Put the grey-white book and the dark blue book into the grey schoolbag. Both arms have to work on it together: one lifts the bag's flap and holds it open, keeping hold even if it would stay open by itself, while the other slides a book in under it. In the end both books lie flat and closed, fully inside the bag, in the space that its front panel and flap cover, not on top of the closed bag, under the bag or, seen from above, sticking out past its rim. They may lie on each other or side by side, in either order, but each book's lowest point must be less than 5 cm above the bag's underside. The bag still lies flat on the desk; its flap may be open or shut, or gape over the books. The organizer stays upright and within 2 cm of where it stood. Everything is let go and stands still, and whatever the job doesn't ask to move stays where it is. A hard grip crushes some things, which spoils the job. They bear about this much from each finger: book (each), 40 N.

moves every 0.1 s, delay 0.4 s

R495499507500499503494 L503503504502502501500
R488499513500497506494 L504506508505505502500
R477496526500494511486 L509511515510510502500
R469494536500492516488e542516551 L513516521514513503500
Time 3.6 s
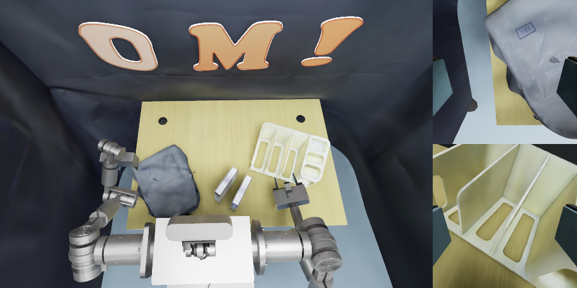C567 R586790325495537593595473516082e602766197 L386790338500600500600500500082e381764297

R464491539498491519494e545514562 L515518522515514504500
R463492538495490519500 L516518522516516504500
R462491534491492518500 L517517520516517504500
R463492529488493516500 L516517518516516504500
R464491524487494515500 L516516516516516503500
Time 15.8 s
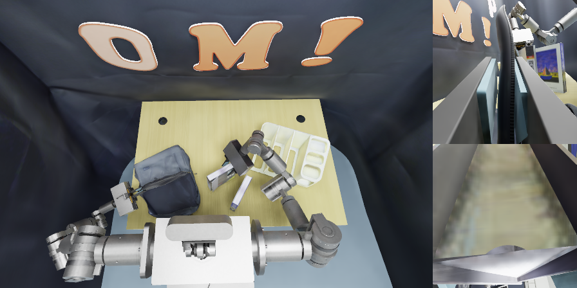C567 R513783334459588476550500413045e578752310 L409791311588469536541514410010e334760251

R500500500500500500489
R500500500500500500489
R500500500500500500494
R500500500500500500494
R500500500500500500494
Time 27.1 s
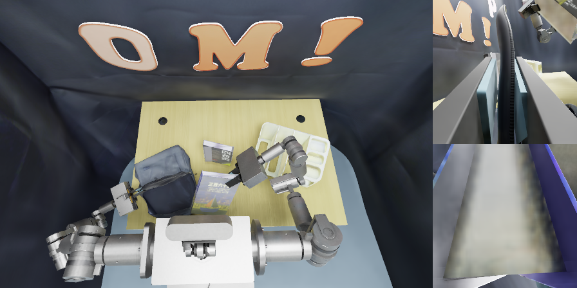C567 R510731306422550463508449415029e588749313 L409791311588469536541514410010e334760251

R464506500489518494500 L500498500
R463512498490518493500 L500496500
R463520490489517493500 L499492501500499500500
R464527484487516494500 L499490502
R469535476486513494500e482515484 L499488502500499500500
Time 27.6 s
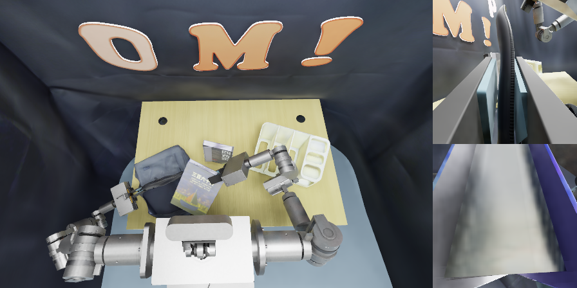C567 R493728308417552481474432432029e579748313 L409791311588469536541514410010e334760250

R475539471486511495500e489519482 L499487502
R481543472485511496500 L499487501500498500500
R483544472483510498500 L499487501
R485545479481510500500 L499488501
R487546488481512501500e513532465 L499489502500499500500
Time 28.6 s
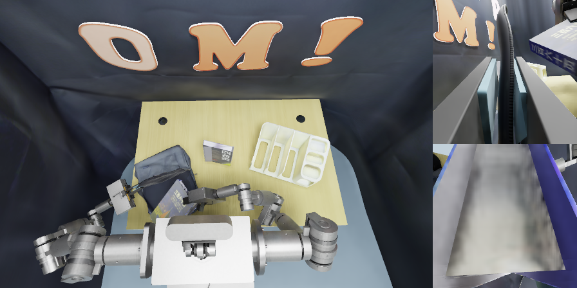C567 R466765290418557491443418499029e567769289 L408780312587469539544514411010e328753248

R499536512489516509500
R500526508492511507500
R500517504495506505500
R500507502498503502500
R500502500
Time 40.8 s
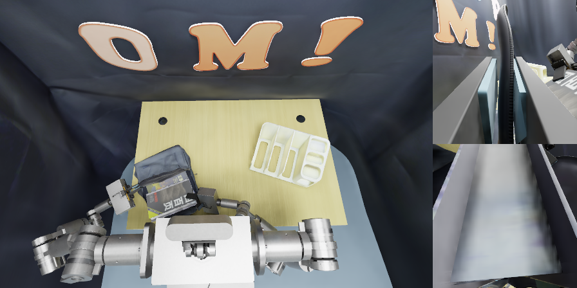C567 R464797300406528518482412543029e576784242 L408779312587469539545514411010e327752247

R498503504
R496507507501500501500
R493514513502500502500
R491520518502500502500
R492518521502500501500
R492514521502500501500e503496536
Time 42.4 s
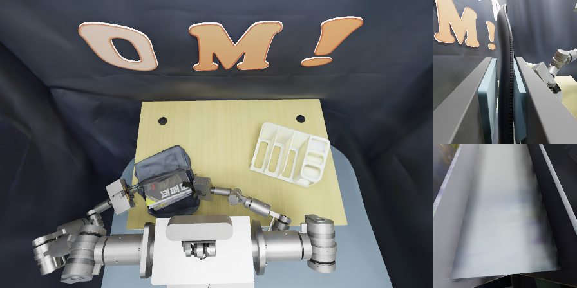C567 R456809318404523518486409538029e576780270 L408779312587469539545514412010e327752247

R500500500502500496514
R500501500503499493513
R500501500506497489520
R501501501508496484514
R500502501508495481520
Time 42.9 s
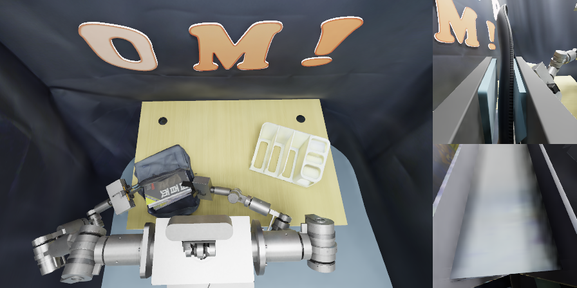C567 R455808319405523519485408537033e576780271 L408779312587469539545514412010e327752247

R500504502508494480515
R501503504507494483517
R502503504506495485511
R510499504504497491500e507493520
R519495505502499497500e520497516
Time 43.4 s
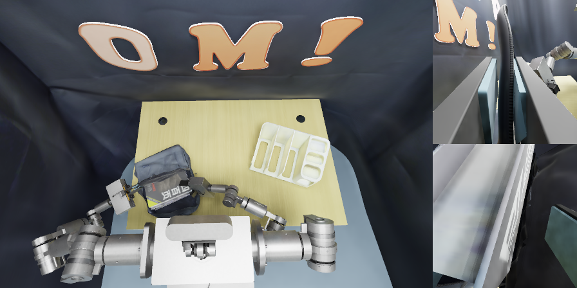C567 R456811319413547516457413523068e570779270 L408779312587469539545514412010e327752247

R526491505501500500500
R525482502500500502500
R528477501501500504500
R530473501501501505500
R534474502501501505500
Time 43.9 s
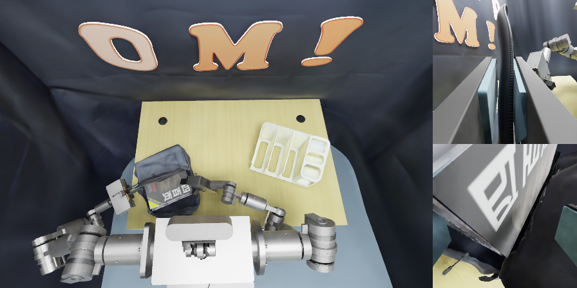C567 R461809321422560515441420512082e572776278 L408779312587469539545514412010e327752247

R536476501501501504500
R538480501501501503500
R538481501501501503500
R528488501e518502490
R518493500e508503491
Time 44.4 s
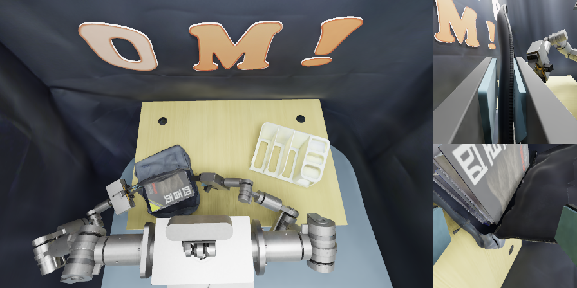C567 R477795322417553517448415510082e586778277 L408779312587469539545514412010e327752247

R507496499
R502499500
hold
hold
L500501502501501501514
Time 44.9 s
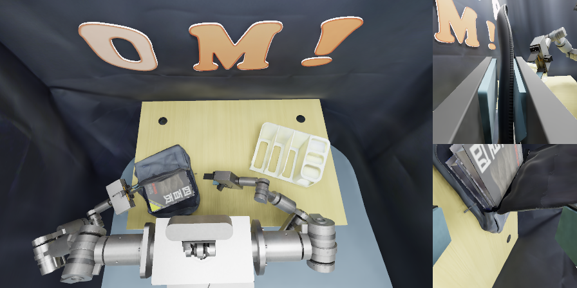C567 R491788322415550518451414510082e597778275 L408779312587469539545514412010e327752247

L499501503501503501510
L500502506503508502513
L501503507506511504509
L504504498513508505508
L507507487518506505500
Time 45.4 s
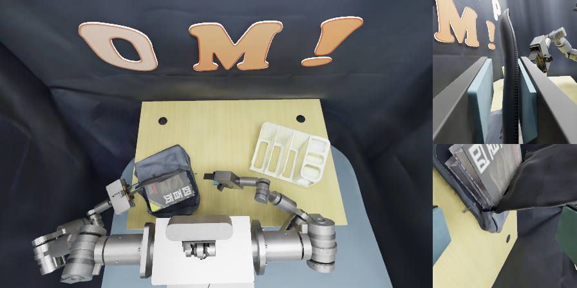C567 R491788322415550518451413510082e598778274 L408779312587469538544513411019e327752248

L508510480520505505505
L509511478521504506500
L509514477522505506505
L509515478522505506500
L509516481521505507506
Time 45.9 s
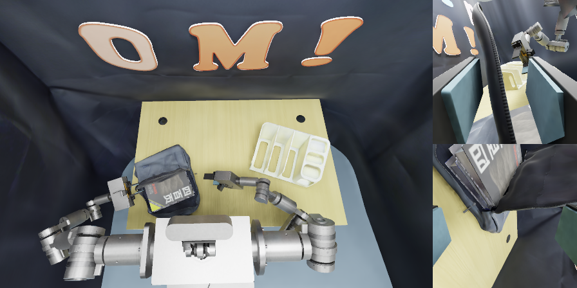C567 R491788322415550518451413510082e598778274 L410782309594472518528535411034e330754256

L508517481521506507505
L507518483520507507507
L506519485519507507505
L505521487517506507507
L505521489515505507505
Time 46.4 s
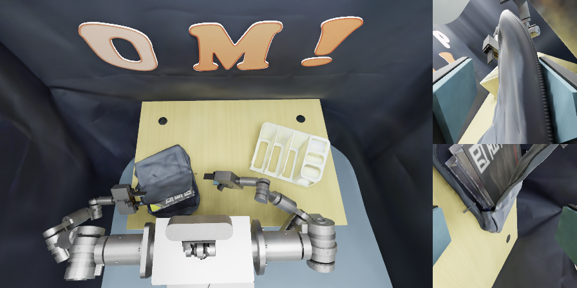C567 R491788322415550518451413510082e598778274 L415790298598481499513571431043e332757257

L492514496510503505506
L480506502505501503500
L473503505503500502507
L468501506501499502506
L466501508501498502515
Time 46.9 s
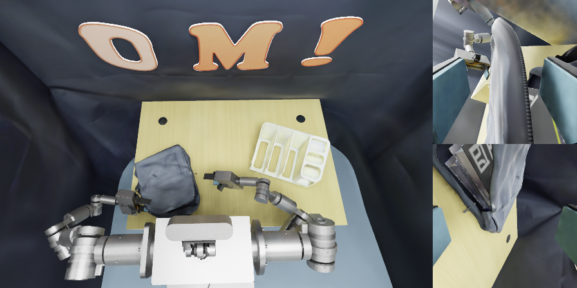C567 R491788322415550518451413510082e598778274 L417801291599497484495590456055e333757259

L465501508501497502513
L474501506500498502510
L483500504500499502505
L492500502
L498500501
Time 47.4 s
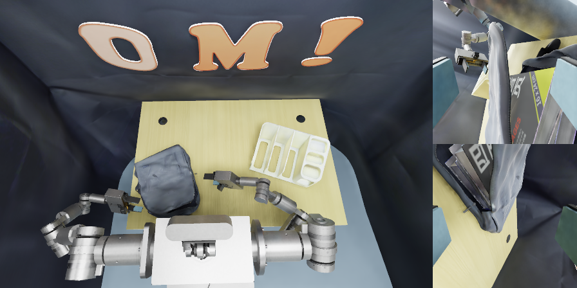C567 R491788322415550518451413510082e598778274 L402802293599502485492591459074e331754261

hold
hold
hold
hold
hold
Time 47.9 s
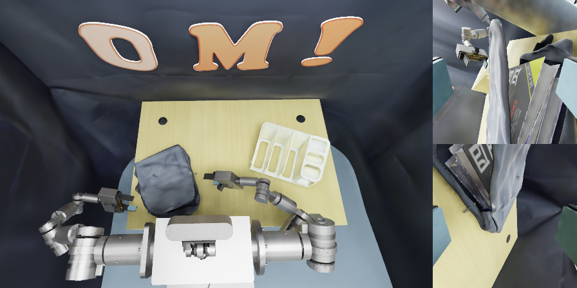C567 R491788322415550518451413510082e598778274 L395802294599504486491591459081e330752262

hold
hold
hold
hold
hold
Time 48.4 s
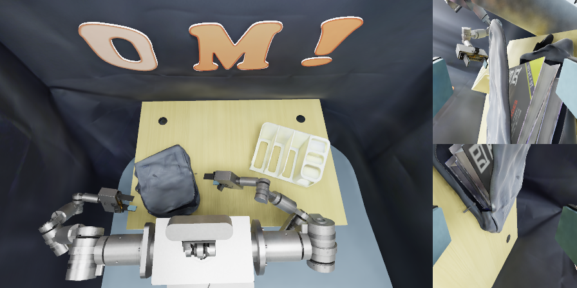C567 R491788322415550518451413510082e598778274 L395802294599504486491591459081e330752262

hold
hold
hold
hold
hold
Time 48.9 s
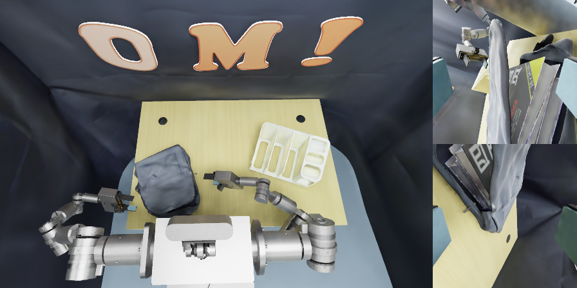C567 R491788322415550518451413510082e598778274 L395802294599504486491591459081e330752262

done
